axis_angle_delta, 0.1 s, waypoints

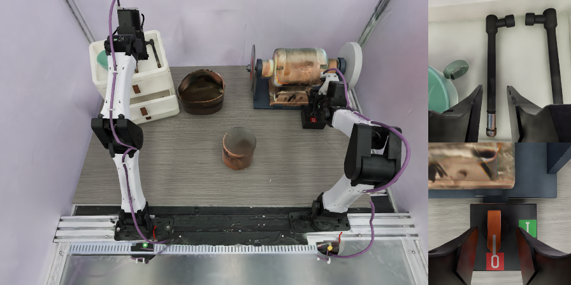R 426 -369 80, 77 -8 -64, -10 -100 0, 46. L 566 313 281, 77 27 -58, 21 -96 -16, 26. Camera -175 30 909, 49 2 -87, -4 -100 -4

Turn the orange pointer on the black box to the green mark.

right position: 0.1 0.1 0.2; rotation: -0.30 -0.85 0.44 0.7; gripper: 4.4
left position: -0.2 0.5 -1.7; rotation: 0.22 0.97 -0.13 2.1
